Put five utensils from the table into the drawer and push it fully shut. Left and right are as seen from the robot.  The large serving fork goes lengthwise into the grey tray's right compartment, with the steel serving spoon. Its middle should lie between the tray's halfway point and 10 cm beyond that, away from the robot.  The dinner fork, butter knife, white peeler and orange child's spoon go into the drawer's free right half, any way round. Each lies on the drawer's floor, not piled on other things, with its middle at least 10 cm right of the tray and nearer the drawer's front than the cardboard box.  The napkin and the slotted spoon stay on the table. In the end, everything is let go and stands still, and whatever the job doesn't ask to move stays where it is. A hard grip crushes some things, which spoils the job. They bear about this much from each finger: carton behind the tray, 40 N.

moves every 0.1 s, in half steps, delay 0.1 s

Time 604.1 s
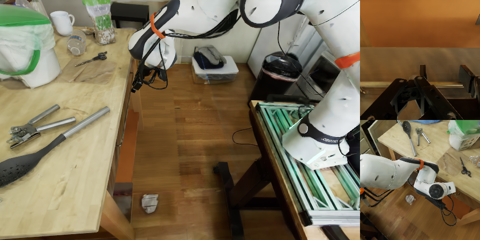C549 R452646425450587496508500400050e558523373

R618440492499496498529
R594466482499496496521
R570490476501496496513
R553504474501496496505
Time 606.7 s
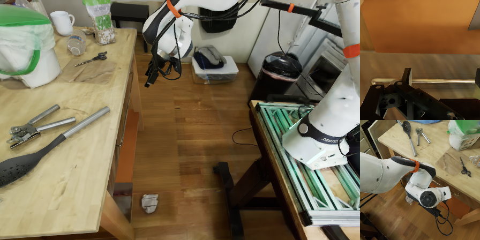C549 R467636425450587495510500401083e567507374

hold
hold
hold
hold
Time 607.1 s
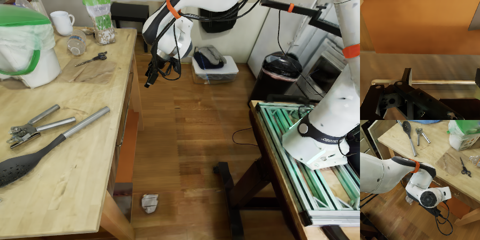C549 R467637425450587495510500401083e566507374

hold
hold
hold
hold
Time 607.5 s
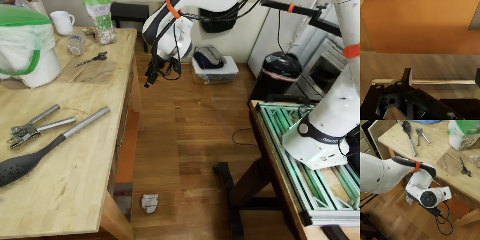C549 R467637425450587495510500400083e566507374

done
